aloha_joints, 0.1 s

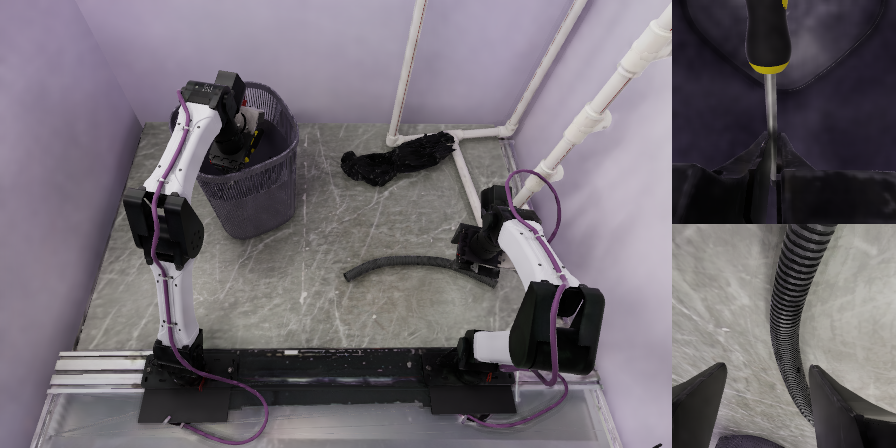R joints -7 76 48 -51 2 97, 254 -304 72, 19 -5 -98, -95 24 -20, 60. L joints -11 121 126 -84 0 6, 403 224 179, 20 -4 -98, -30 -95 -2, 6. Camera -183 19 943, 51 -3 -86, -1 -100 3
[-0.201, 2.115, 2.204, -1.458, 0.003, 0.097, 0.06, -0.117, 1.327, 0.834, -0.886, 0.027, 1.694, 0.67]

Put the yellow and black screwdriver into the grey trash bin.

[-0.196, 2.187, 2.144, -1.446, 0.031, 0.080, 0.00, -0.117, 1.327, 0.834, -0.886, 0.027, 1.694, 0.66]
